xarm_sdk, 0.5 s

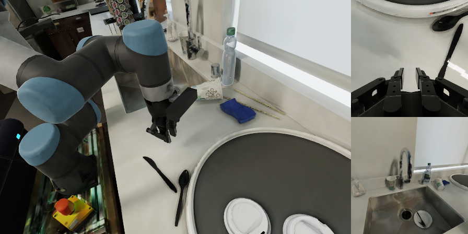R 365 -141 240, 0 0 -100, -85 -53 0, 22. Camera 302 -478 627, 19 70 -69, 91 -38 -14
arm.set_servo_cartesian([364.6, -141.0, 240.5, -180.0, 0.1, -57.7])
arm.set_gripper_position(216)

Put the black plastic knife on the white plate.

arm.set_servo_cartesian([298.3, -211.5, 240.7, -180.0, -0.1, -72.3])
arm.set_gripper_position(217)
